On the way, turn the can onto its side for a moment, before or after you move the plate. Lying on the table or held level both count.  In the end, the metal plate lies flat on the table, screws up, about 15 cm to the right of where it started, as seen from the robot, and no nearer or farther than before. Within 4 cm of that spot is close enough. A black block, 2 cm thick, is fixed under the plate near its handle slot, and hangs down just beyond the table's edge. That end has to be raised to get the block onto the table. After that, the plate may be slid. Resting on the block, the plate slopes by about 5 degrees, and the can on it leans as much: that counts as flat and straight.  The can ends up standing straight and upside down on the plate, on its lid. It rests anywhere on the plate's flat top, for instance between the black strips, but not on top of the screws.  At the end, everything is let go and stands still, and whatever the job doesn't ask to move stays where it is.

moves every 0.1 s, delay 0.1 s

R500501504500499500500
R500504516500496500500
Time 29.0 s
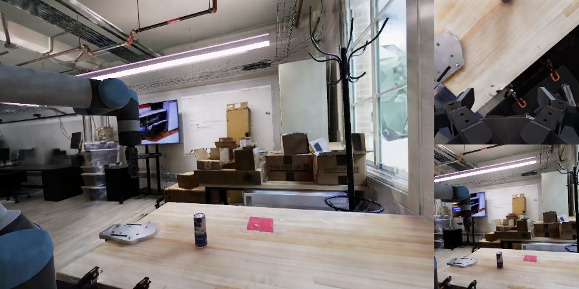C502 R420533418499600500550501413085

R498510535500491500500
R493519559500486500500
R485531583500480500500
R471545604500475500500
R453561621500471500500
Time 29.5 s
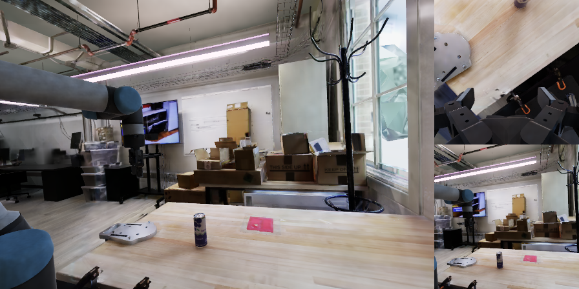C502 R420536430499600500558501419085

R457553597500477500500
R439566602500475500500
R451551573499482500500
R431568581499478499500
R409585584499475499500
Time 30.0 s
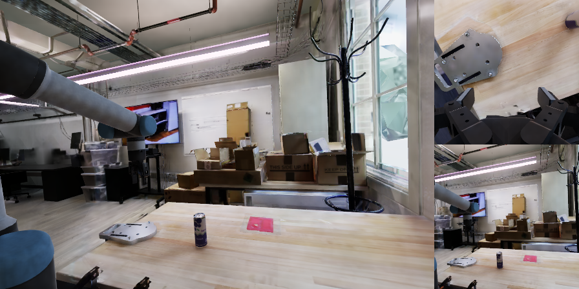C502 R406552461499600500577501436085

R422572567500479499500
R402587566500477500500
R425566545500483500500
R410579543500481500500
R400588537500480500500
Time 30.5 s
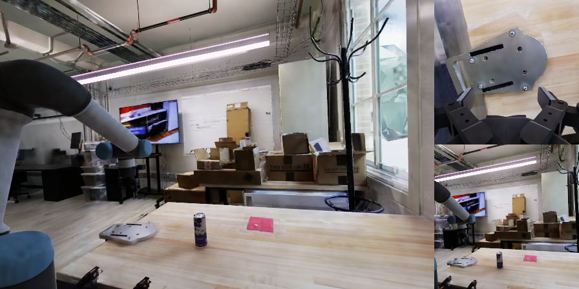C502 R382575482500600500589500455085

R418572527500484500500
R415575521500484500500
R423569513499486500500
R436557508499488500500
R454542504499492500500
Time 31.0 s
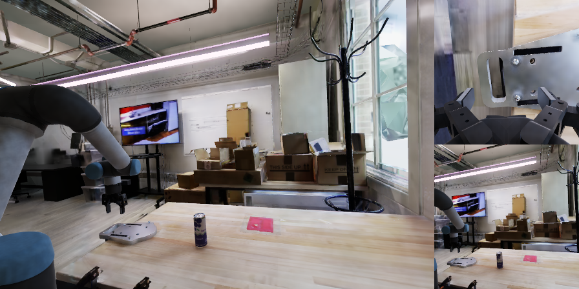C502 R357596491500600500596500471085

R471527501500495500500
R484515500
R492508499
R496505499
R498503499
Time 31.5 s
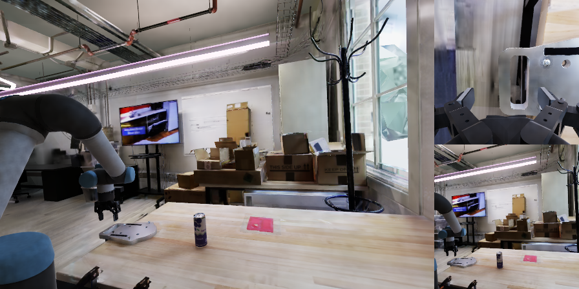C502 R349604492500600501597500476085

R499503498
R499502498
R500501499
hold
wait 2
R500505499499500500460
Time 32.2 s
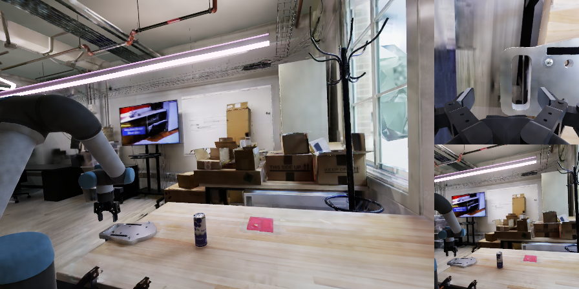C502 R348605492500600501597500476085

R500510499499500500460
R500512499499500500460
R499514500
R499514500500499500466
R499514500500499500480
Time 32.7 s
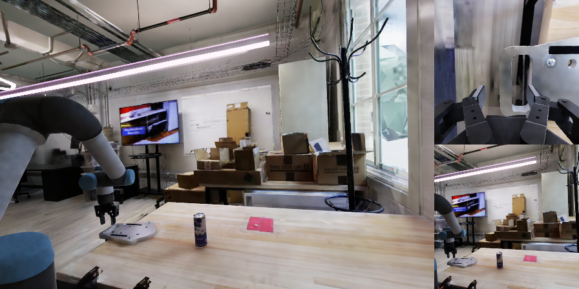C502 R348607491500600500597500476051

R499512500501499500491
R499511500501499500491
R499510500
R500510500
R500510500
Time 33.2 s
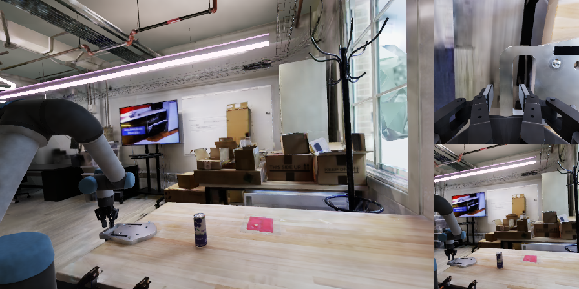C502 R348611491500600500597500477036

R500509501
R500508501
R500508501
R500507501
R500506500
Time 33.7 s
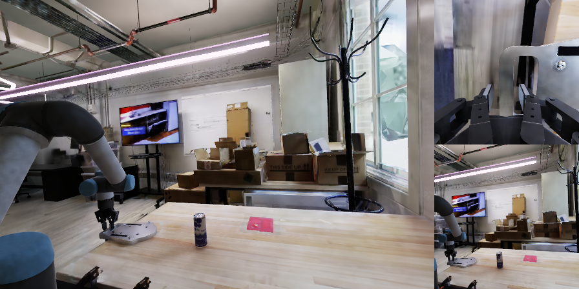C502 R348614491500600500597500477036

R500505500
R500505500
R500505501
R500504501
R500504501
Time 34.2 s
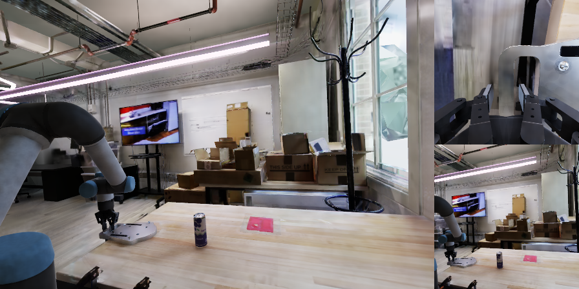C502 R348615491500600500597500477036

R500504501
R500504501
R500504501
R500504500
R500504500
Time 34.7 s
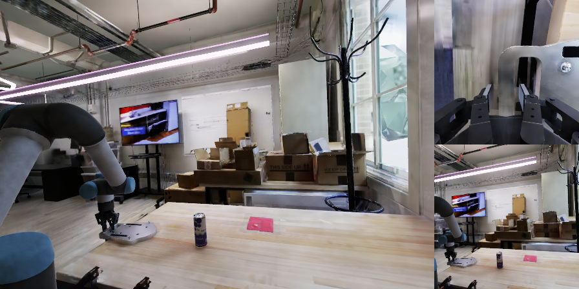C502 R348617491500600500597500477036

R500504500
R500503501
hold
hold
hold
